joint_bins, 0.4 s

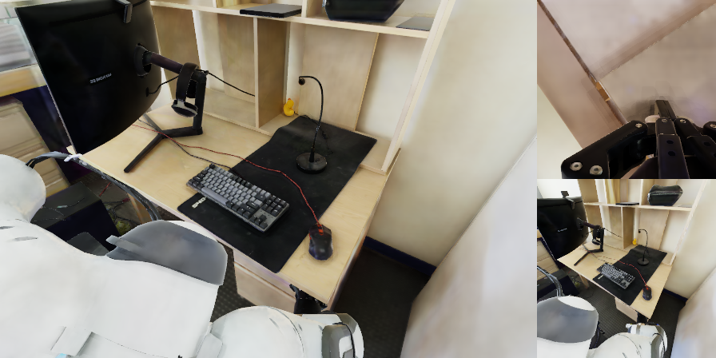R joints -82 80 27 -94 71 129 -129, 507 -326 -127, 88 39 -26, -18 80 58, 0. Camera 67 -469 631, 64 44 -63, 57 -82 1

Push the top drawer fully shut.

136 131 128 136 136 126 127 1
